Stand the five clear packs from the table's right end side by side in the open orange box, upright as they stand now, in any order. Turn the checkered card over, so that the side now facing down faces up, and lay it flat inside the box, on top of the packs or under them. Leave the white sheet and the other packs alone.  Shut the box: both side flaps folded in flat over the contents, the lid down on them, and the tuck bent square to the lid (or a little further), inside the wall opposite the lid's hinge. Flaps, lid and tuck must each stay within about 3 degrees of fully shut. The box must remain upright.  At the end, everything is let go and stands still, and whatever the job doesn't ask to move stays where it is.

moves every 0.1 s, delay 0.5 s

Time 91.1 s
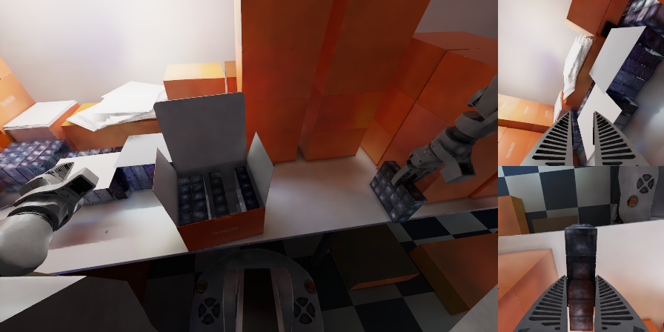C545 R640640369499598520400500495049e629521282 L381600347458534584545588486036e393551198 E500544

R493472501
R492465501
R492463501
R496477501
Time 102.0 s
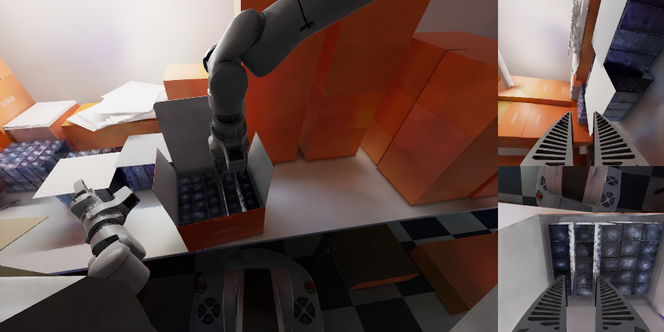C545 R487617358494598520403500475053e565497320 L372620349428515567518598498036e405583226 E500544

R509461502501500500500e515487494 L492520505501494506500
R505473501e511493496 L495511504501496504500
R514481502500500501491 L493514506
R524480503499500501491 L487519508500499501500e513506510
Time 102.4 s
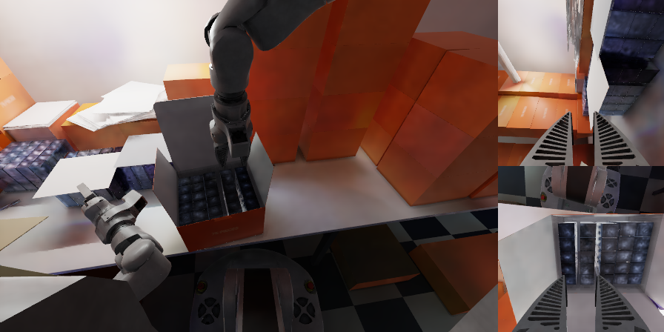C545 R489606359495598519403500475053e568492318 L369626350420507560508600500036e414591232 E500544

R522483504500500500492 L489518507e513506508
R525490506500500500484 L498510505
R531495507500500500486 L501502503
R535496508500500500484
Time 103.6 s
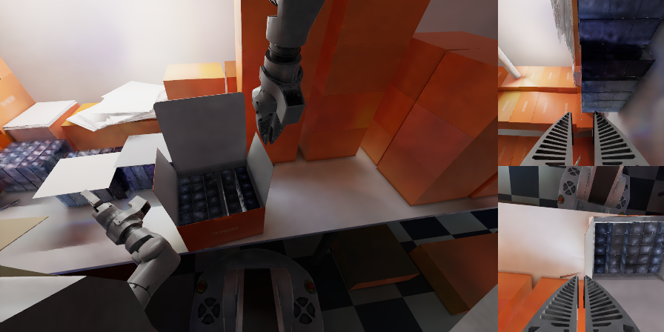C545 R517590366495598520403500475006e590487311 L362637353416500554500600500036e426597239 E500544

R498510500
R498510499
R499509499
R500508499
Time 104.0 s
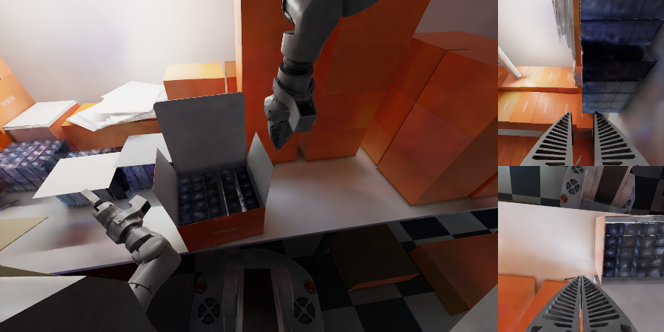C545 R522597367495598520403500475000e595492311 L363637354416500554500600501036e427598239 E500544

R500507498 Le507502499
R500506498 Le507502499
R500506499 L502502499
R500507499
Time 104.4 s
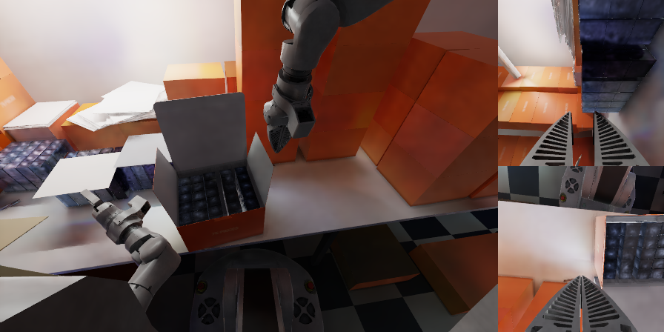C545 R522600367494598520403499475000e595494312 L362637353416500554500600501036e428598239 E500544

R500505499
R500502499
hold
hold
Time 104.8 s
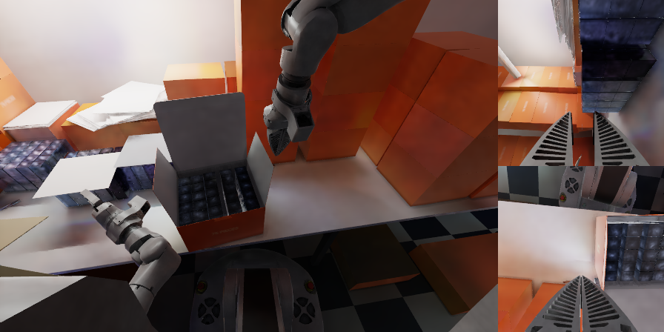C545 R522603367494598520403499475000e596495312 L362637353416500554500600500036e429598238 E500544

hold
hold
hold
L490499507
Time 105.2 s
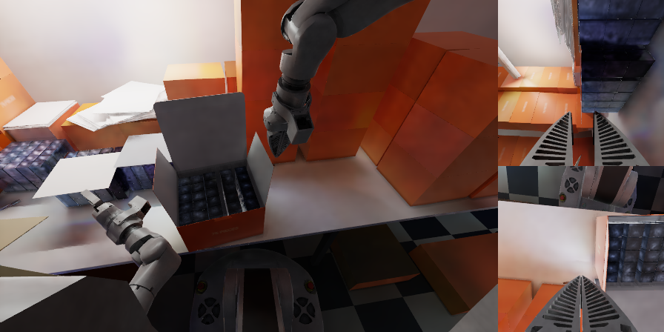C545 R522604367494598520403499475000e596496312 L363637353416500554500600500036e429598238 E500544

L479499514
L475499516501499500491
L476500516501499499491
L480500515500500499490
L482500513500500500495
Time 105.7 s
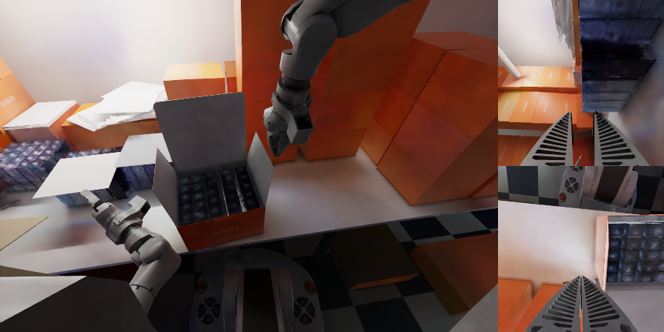C545 R522604367494598520403499475000e596496312 L362637353416500554500600500036e429598238 E500544

L490501507500500500484
L496500503500500499485
L499501501500500499490
hold
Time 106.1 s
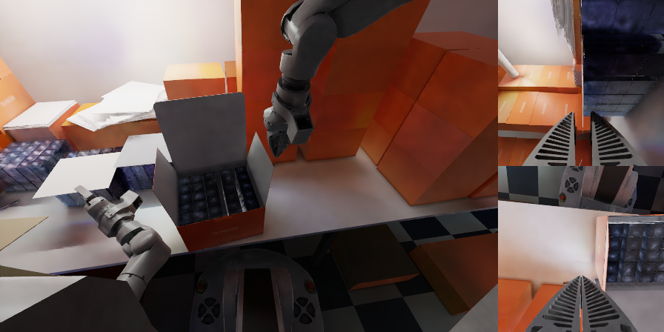C545 R522604367494598520403499475000e596496312 L353636359416500554500600501026e425597243 E500544

L500502499
L500502499
L500502499
L499481498
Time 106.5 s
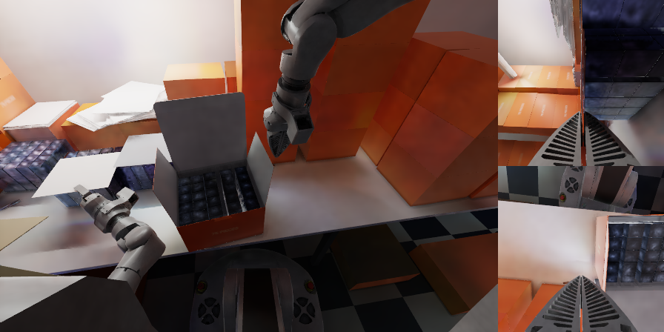C545 R522604367494598520403499475000e596496312 L349636361416500554500600501003e423596246 E500544

L498461498
L497447497
L497447496
L498467497
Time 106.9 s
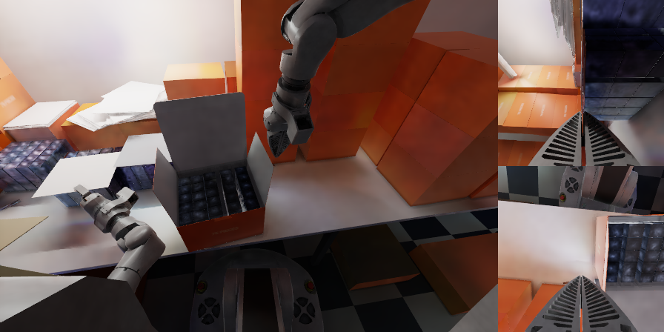C545 R522604367494598520403499475000e596496312 L349636361416500554500600501002e423596245 E500544

L499486499e501501497
L500497500e506503498
hold
hold
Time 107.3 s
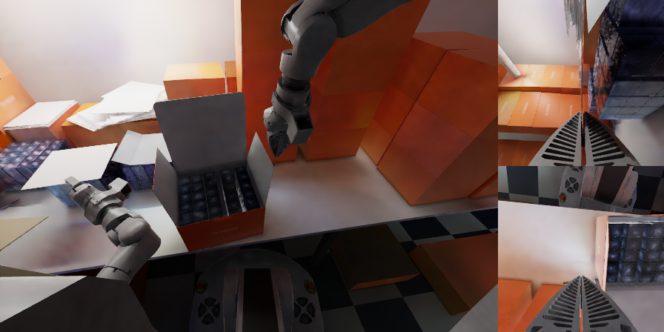C545 R522604367494598520403499475000e596496312 L349622361416501554502600500002e418594242 E500544

hold
hold
hold
hold
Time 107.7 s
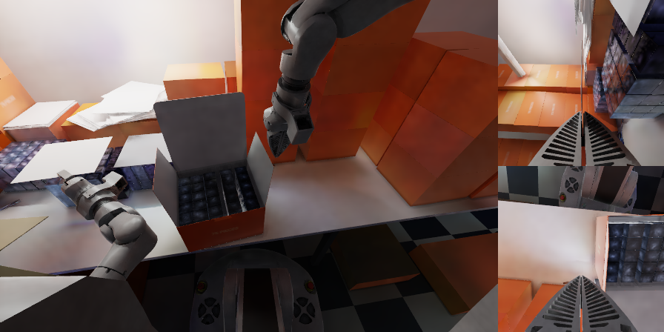C545 R522604367494598520403499475000e596496312 L349616360416500554501600501002e416593240 E500544

hold
hold
L506490495505505496498
L513480491510511492498
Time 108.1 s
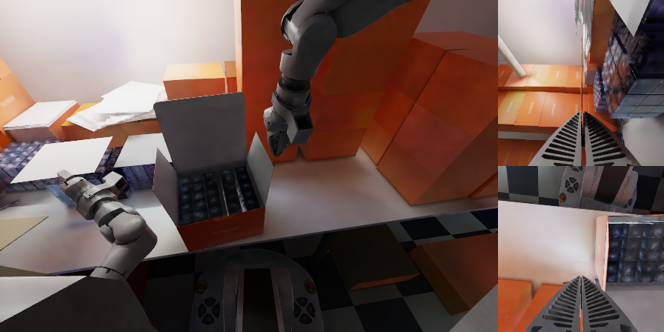C545 R522604367494598520403499475000e596496312 L349616360416500554501600501002e416593239 E500544

L518479489511514490498
L519480489511515490498
L519479489511515490498
L520480488511515490498
L521480488511514490498
L520480488511514490498
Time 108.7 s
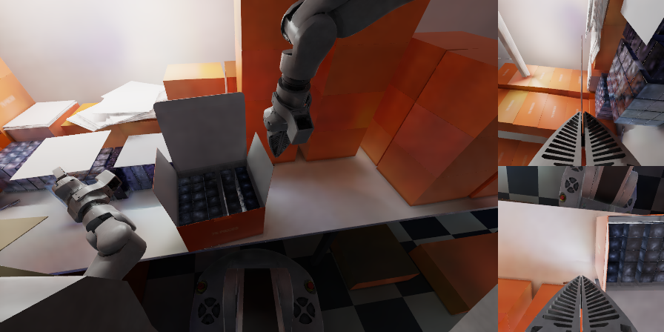C545 R522604367494598520403499475000e596496312 L351610359421500561508599510002e415591229 E500544

L519479488511514490498
L519478488511514490498
L520479488510514488498
L520479488510514487498
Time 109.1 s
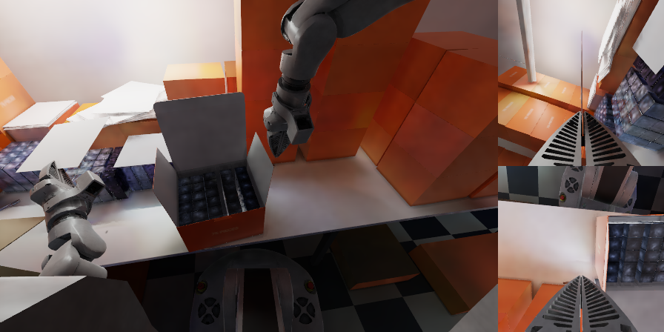C545 R522604367494598520403499475000e596496312 L357600355435498576524594523002e413583208 E500544

L521482489509513487498
L520484488508513486498
L520486488507512485498
L520486488506512485498
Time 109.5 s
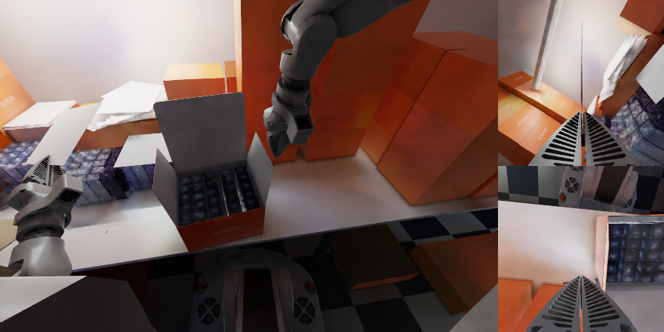C545 R522604367494598520403499475000e596496312 L364590350451493587542585531002e414573194 E500544

L520487489505511484498
L520488489504511484498
L521488490504511483498
L521489490504511483498
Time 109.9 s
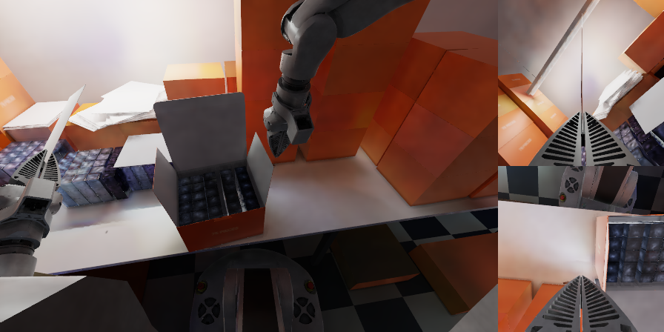C545 R522604367494598520403499475000e596496312 L372582346466489593563571531002e414565186 E500544

L522489490503511483498
L521490490502511483498
L522490491502511483498
L522489491502511483498
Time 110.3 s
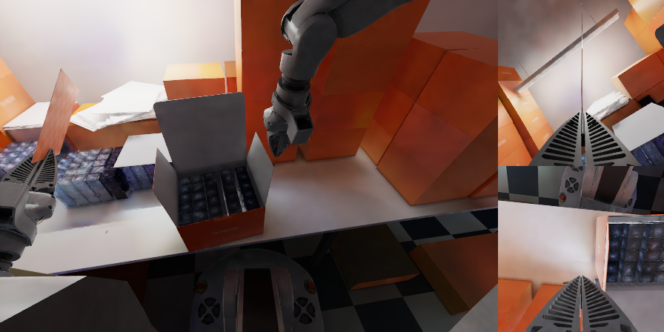C545 R522604367494598520403499475000e596496312 L380577342479489597582553524002e414558181 E500544

L522489491503511483498
L522489490503511483498
L521491490502510483498
L521491490501510483498
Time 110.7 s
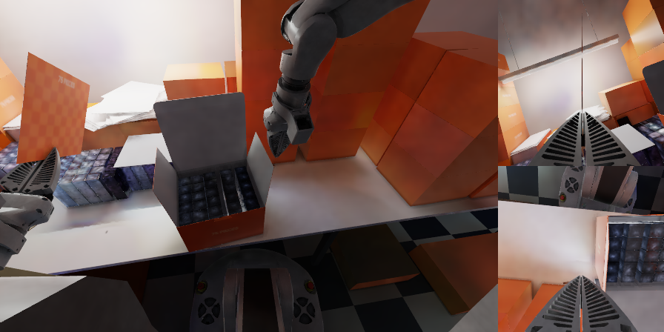C545 R522604367494598520403499475000e596496312 L389573338492488599595530511002e413552178 E500544

L523490491501511482498
L525491491501511482498
L526493490500510482498
L527494490498510482498
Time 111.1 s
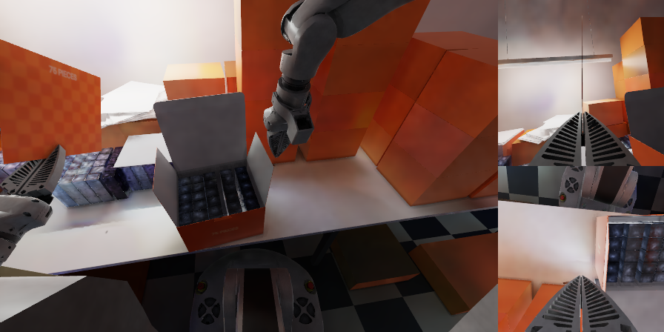C545 R522604367494598520403499475000e596496312 L398569334504485599600506496002e411547177 E500544

L528496490496510482498
L530497490495510481498
L532499489494510481498
L533500489493509482498
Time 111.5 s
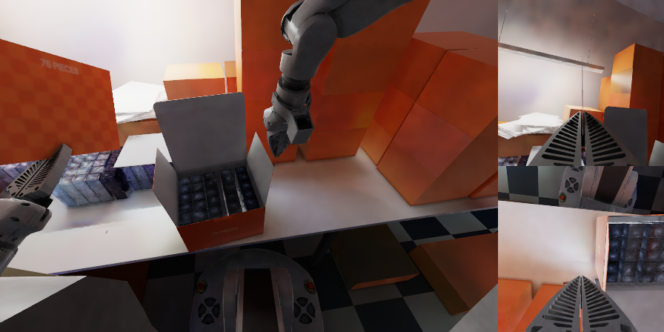C545 R522604367494598520403499475000e596496312 L406565330515480597597482482002e409542177 E500544

L534501488491509483498
L535502488489509483498
L534502488489509483498e510477491
L535502488489509483498e514483490
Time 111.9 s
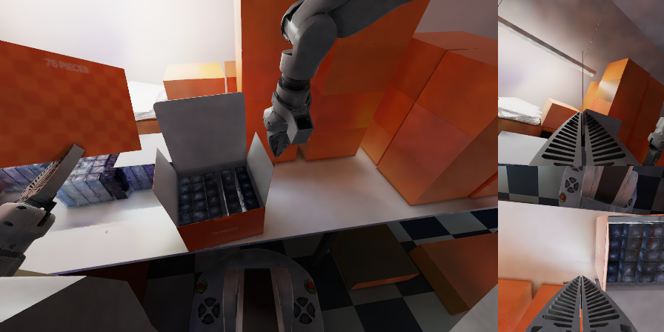C545 R522604367494598520403499475000e596496312 L417562325523480595586458470002e408534175 E500544

L533501488489508483498
L534501488489508484498
L536501488489508484498e510488494
L536501488489509483498e514495491
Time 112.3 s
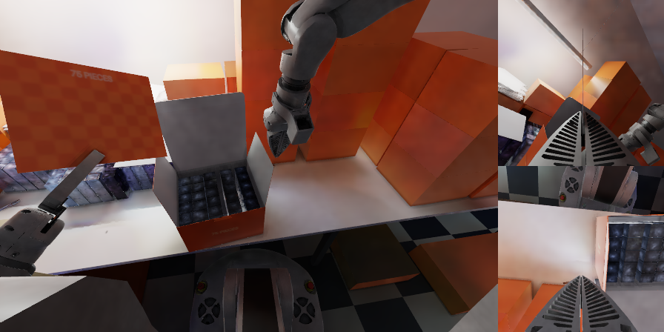C545 R522604367494598520403499475000e596496312 L431563321531485594569436467002e408524174 E500544

L533501489489507483498
L534502490489507484498
L535507490488507484498e506501496
L536512490487506484498e511509493
